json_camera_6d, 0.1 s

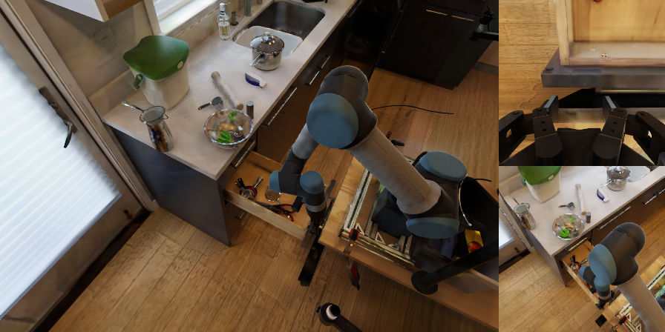R 285 245 1086, 26 68 68, 51 -70 50, 55. Camera 853, 0 -58 -81
{"arm": {"position": [0.285, 0.245, 1.086], "rotation": [-0.821, -0.215, 0.529, 0.507, -0.701, 0.502], "gripper": 0.055}}

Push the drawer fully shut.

{"arm": {"position": [0.284, 0.252, 1.094], "rotation": [-0.820, -0.213, 0.532, 0.508, -0.701, 0.501], "gripper": 0.055}}
